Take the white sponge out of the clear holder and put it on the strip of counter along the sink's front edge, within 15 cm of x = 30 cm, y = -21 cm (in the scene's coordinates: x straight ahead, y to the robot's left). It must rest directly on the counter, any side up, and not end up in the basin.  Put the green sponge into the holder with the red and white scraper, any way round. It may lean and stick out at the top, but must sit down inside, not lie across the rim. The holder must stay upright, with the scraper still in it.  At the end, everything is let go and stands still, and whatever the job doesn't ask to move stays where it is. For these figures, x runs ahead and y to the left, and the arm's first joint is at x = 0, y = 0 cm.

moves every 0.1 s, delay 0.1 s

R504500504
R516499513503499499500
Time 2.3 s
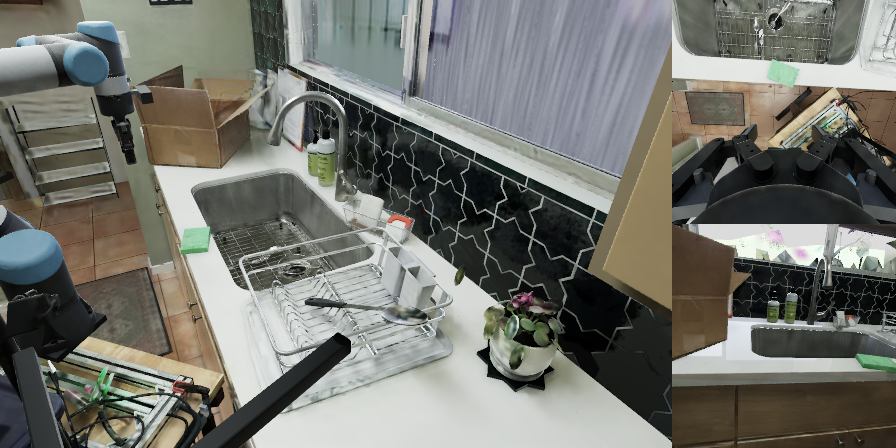C531 R369605499500600498550498413085

R535498528506498499500
R560497545509496497500
R587497561513495496500
R615499572515493494500
R596500558513494494500
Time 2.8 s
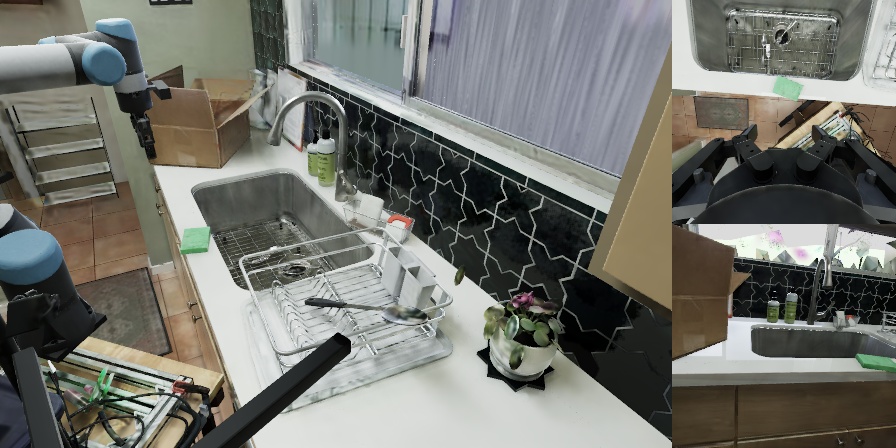C531 R382605509502600505552503415085

R616504560514493492500
R636509559515492489500
R612509546512493491500
R635515544514492488500
R602513530510494491500
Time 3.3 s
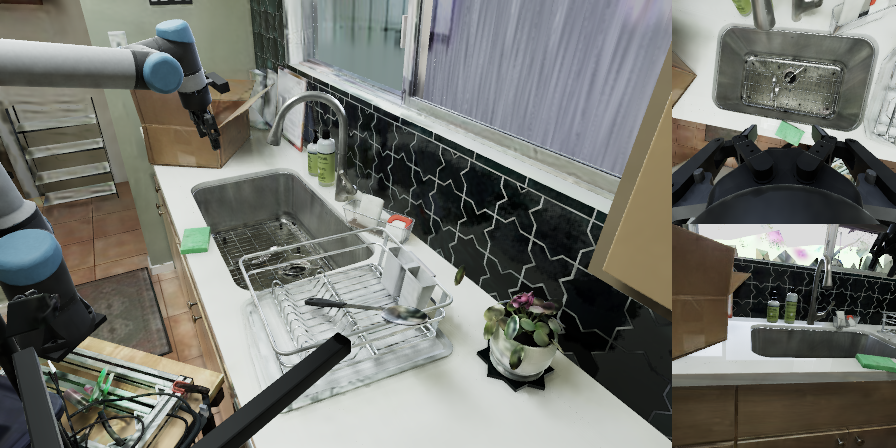C531 R417605528510597521559511420085

R626519528511493488500
R647526522512492485500
R622523516509493487500
R638530508510492484500
R601524503507494488500
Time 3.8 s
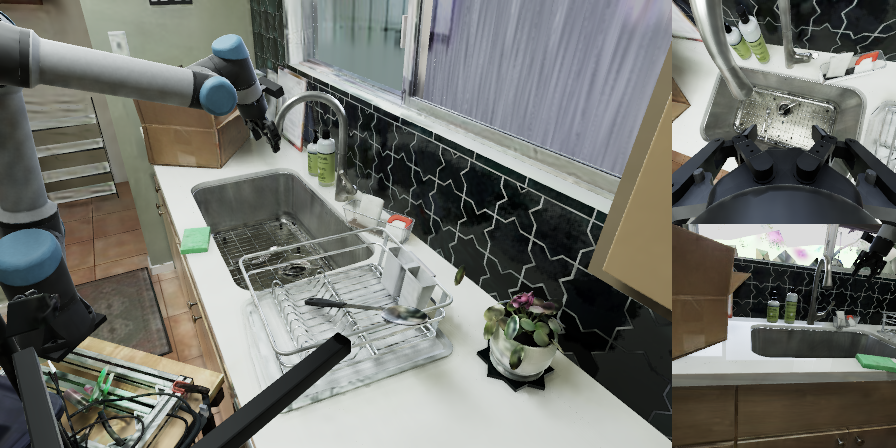C531 R454611537520592533567512426085

R614530496507494485500
R622536488506493483500
R598530488505495486500
R601534482504494485500
R594534478503495485500
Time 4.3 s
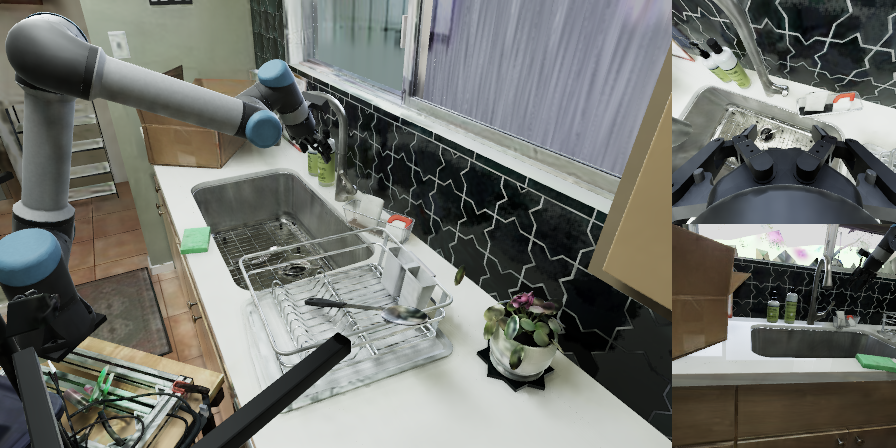C531 R488619537531585541573506432085

R585533477503495486500
R568528479502496489500
R546520485501497492500
R527513490501498496500
R514508494
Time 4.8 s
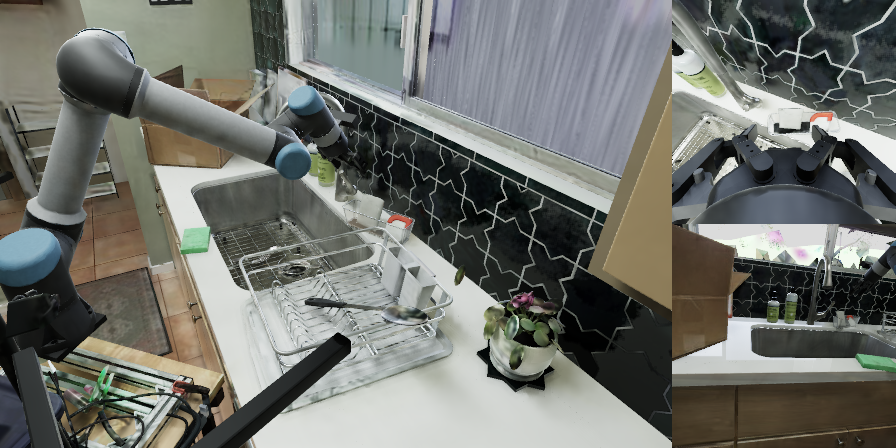C531 R511627531540580545576498436085

R507505496
R503504498
R502503498
R501503499
R500502499
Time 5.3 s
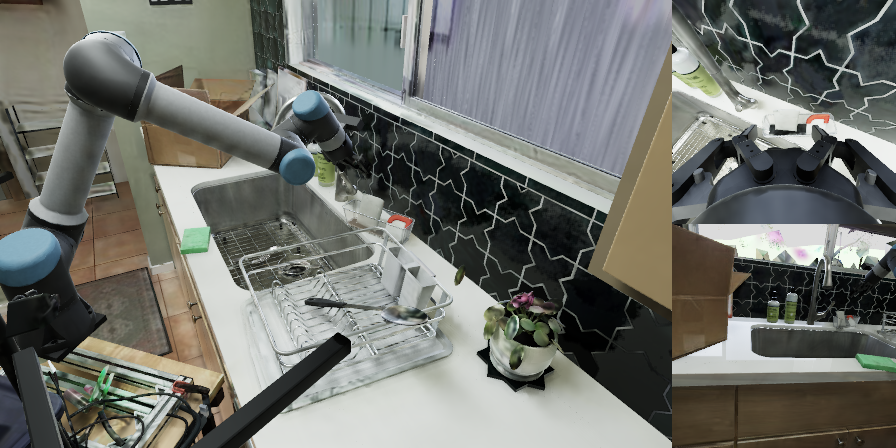C531 R514628530541579546577498436085

hold
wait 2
R508514507
R526545523500501500500
R541577538
R543586542500502500500
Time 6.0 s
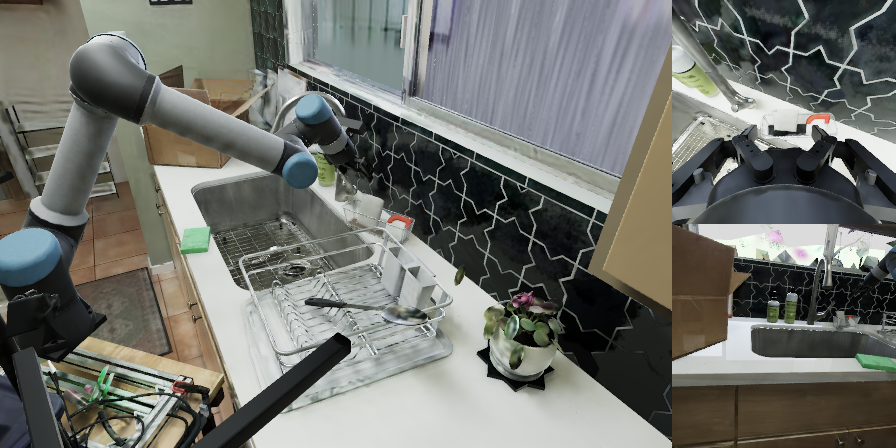C531 R516633532541579546577498436085

R533571535
R520548524
R510527515
R504513508
R502506505
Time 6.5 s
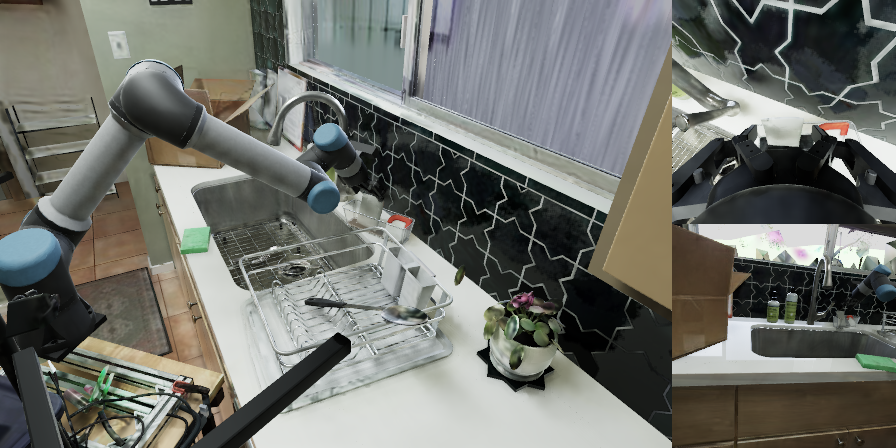C531 R525651540541579545576498435085

R500502504
R500500503
R499499502
hold
hold
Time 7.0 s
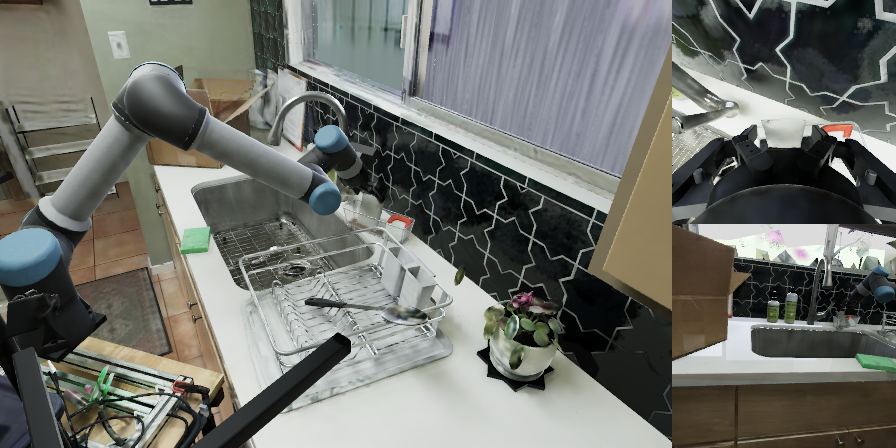C531 R526653541541579545576498435085

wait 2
R502504502
R505508505500499499500
R506509506
R507512508
R508514509
R507515509
R507515508
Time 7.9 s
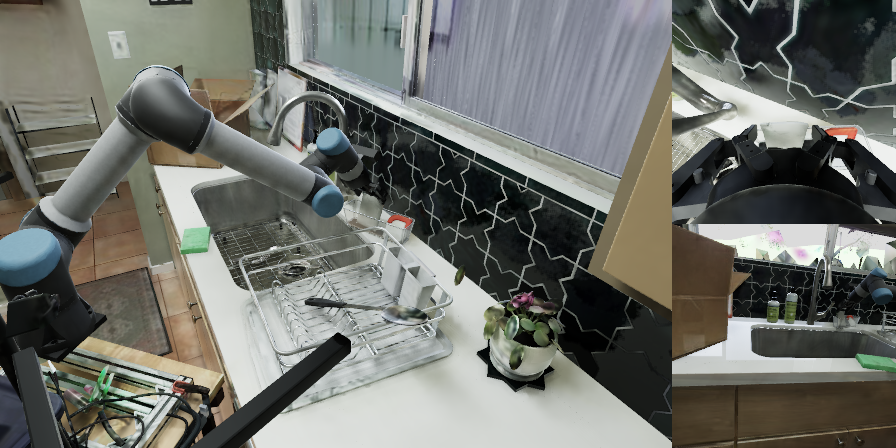C531 R527655543542579546576497435085

R506513507
R505510505
R504508504
R503506503
R502504501500500500460
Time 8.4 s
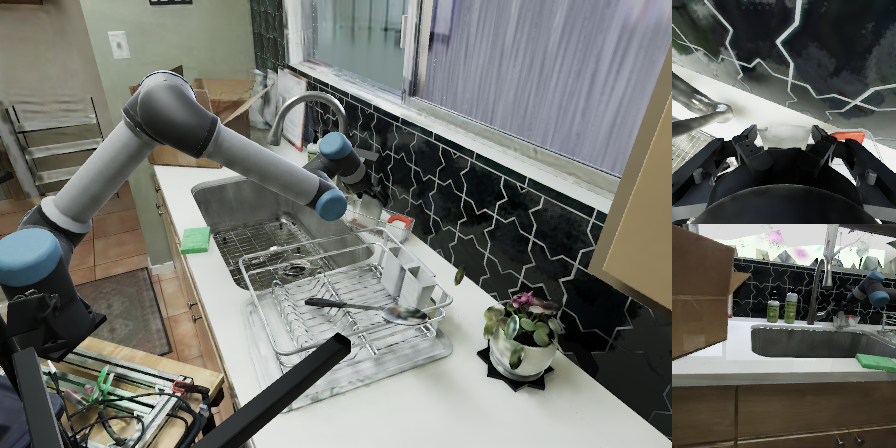C531 R529658545542579546576497435085

R501502500500500500460
R500500499500500500460
hold
R499499499500500500460
R499499499500500501460
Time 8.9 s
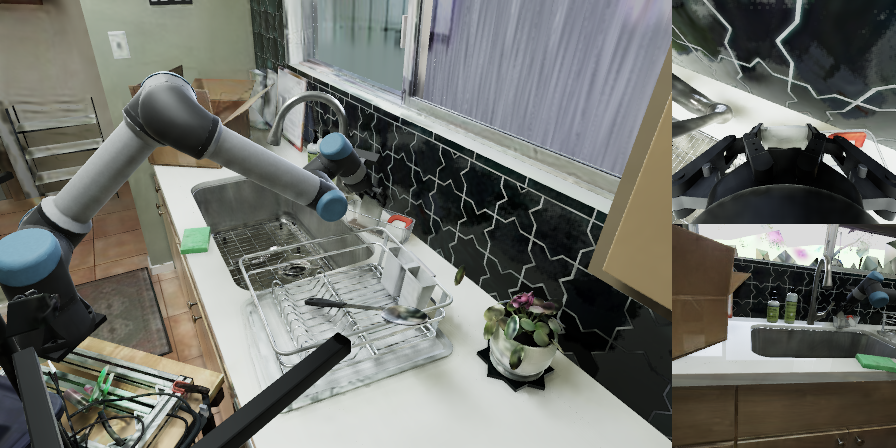C531 R529659545542579546576497435065

R499492499500500501460
R499484499500500501460
R500468499
R501454499
R500438498
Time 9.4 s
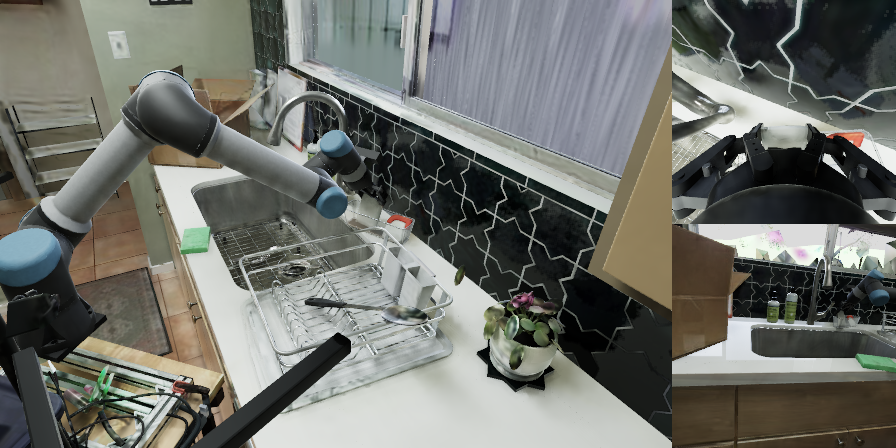C531 R528656545541579546576498435065

R498427496
R490421487
R483418478
R474422468
R467427461
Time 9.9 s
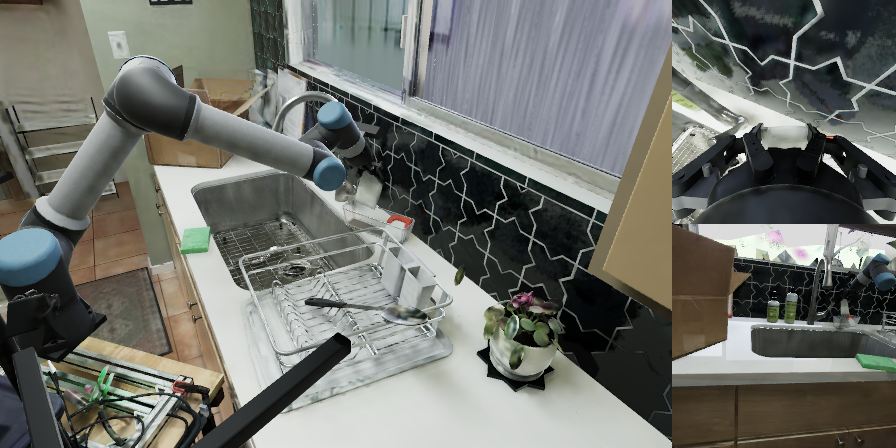C531 R527636543541579546576498436065

R472446467
R480464476
R488480485
R494490491
R497495495
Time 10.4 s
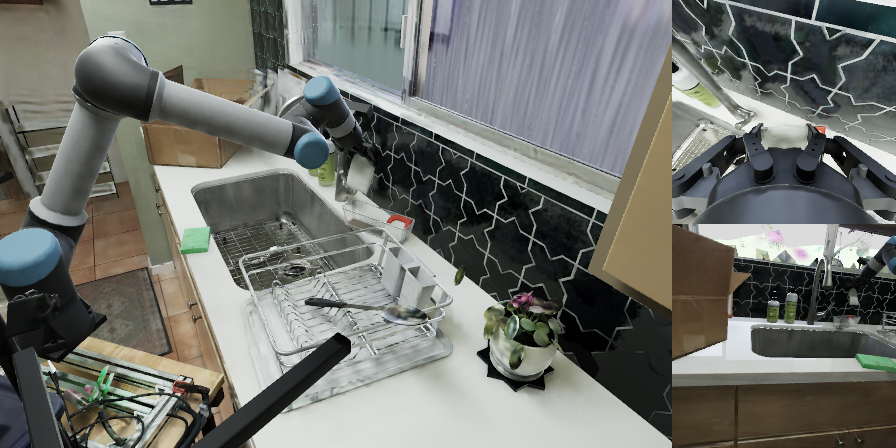C531 R520621536541579546576498436065

R498497496
R499498497
R499499498
hold
hold
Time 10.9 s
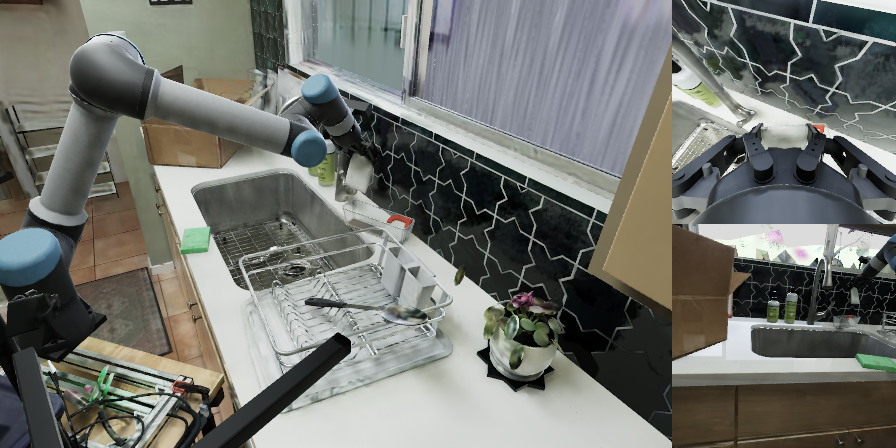C531 R519620534541579546576498435065

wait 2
R496505501499499500490
R481515500494496500490
R458530499487491500490
R429547495478485501490
R399563488469478502490
R413553489473481502490
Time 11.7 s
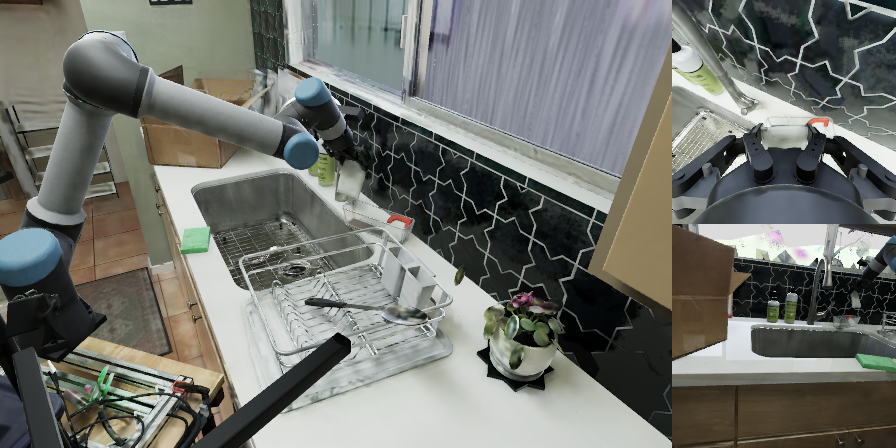C531 R510626533538583541580492441065

R393561479468476503490
R374566467463471504490
R396553471469475504490
R377558457464469505490
R408542465473477504490
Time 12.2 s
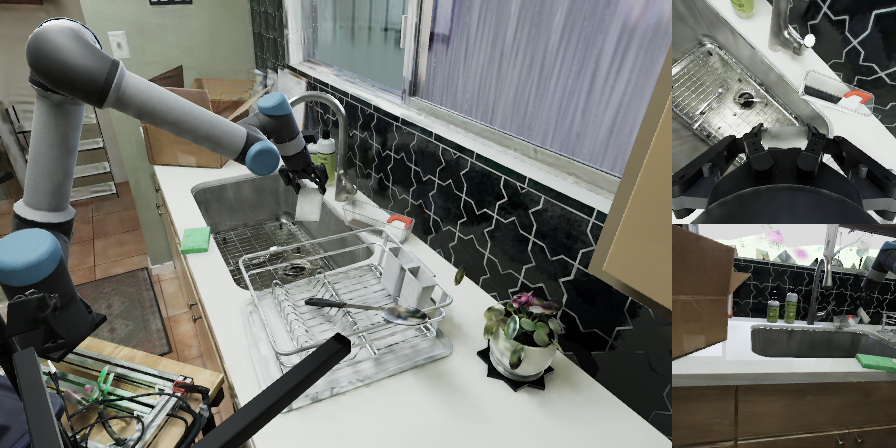C531 R478645526528594519592479467065

R389547451468470506490
R375549436463465507490
R398539446470471506490
R389538434467467508490
R391534428466465509490
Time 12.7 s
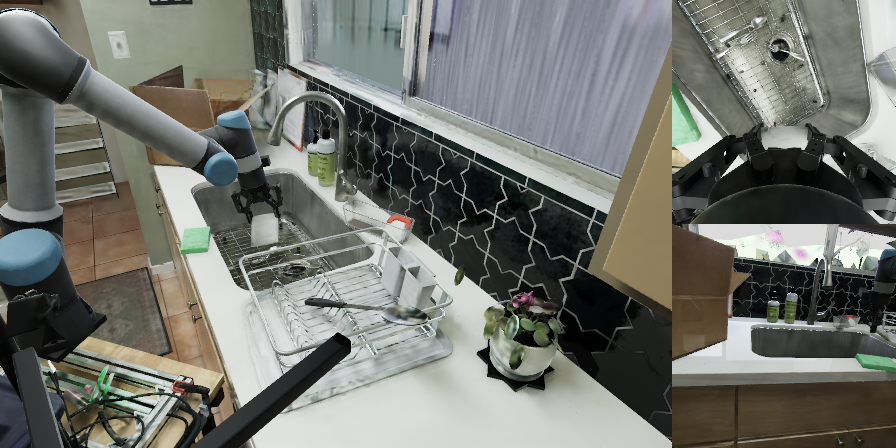C531 R445659511520598493598480504065

R415525442473472507490
R418523439474472507490
R430518444477475507490
R444514453481480506490
R461509467487486504490
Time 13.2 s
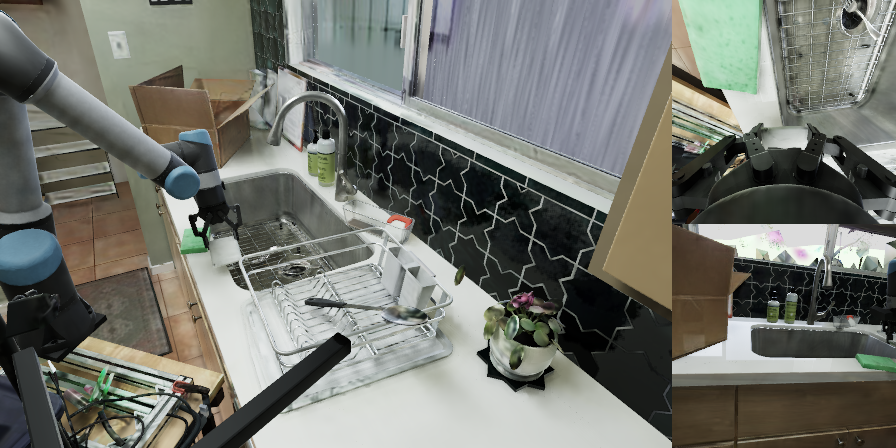C531 R419667493518594471593493537065

R476505480492491503490
R487503490496495501490
R494501495498497501490
R497501498
hold
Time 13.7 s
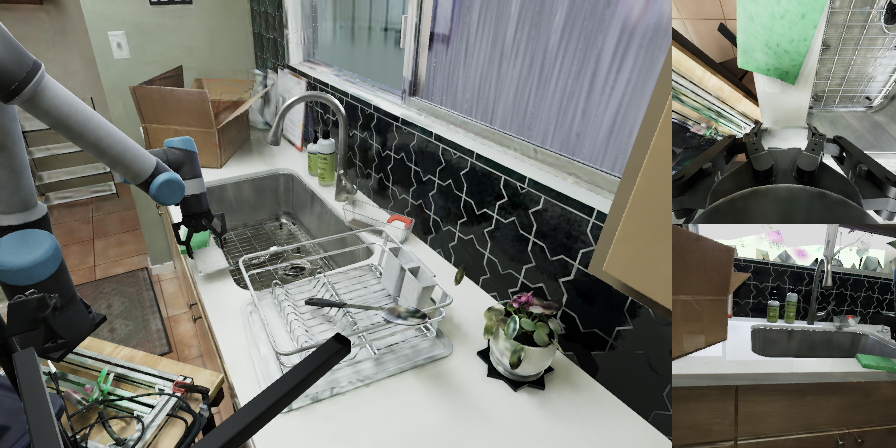C531 R412669486519592465589500546065

hold
R500506501
R500512501
R500515501
R500517501
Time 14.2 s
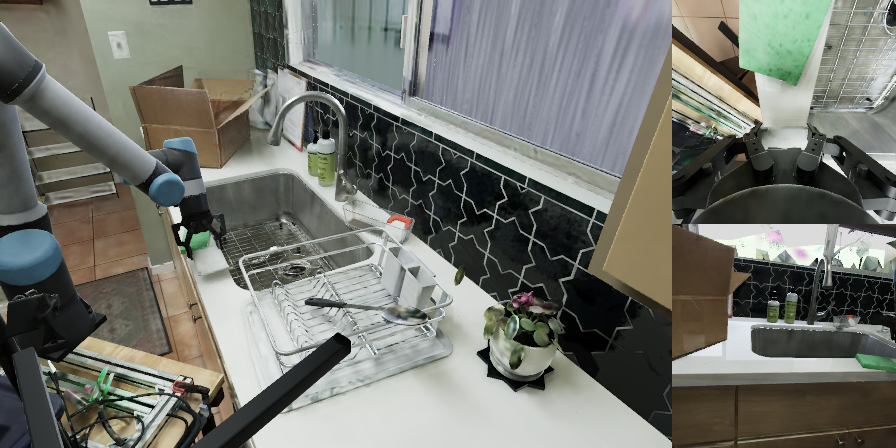C531 R411670486519592464588500547065

R500515500
R501512500
R501509500
R501506500
R501504500499501500521
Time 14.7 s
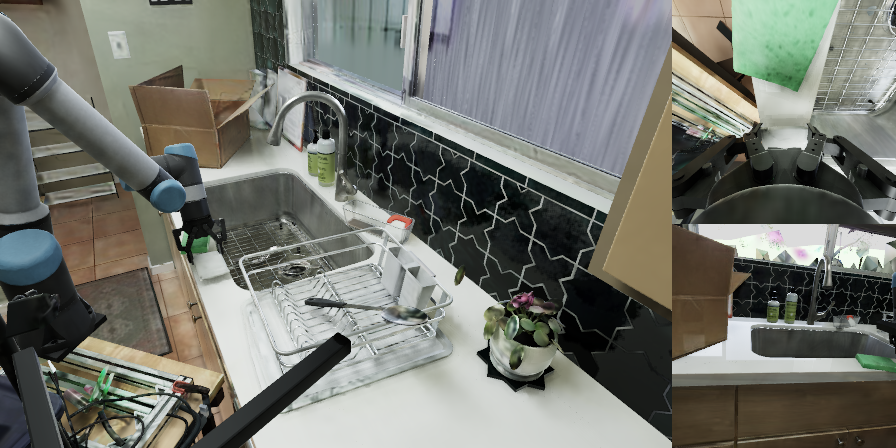C531 R411673486519592464588500547065

R500503500499501500521
R500502500500501500521
R501501501500501500521
R501500501500500500521
R501500501500500500508
